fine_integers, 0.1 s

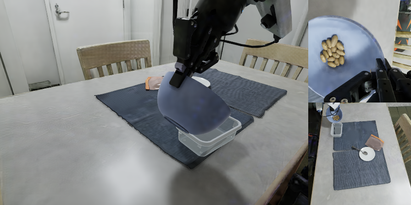R 393 277 195, -1 58 -82, 0 82 58, 5. Camera 186 514 314, 67 -59 -46, -64 -77 5
39346,27708,19533,95,-29852,-9508,472

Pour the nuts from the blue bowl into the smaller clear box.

39541,27670,19436,19,-29893,-9459,4
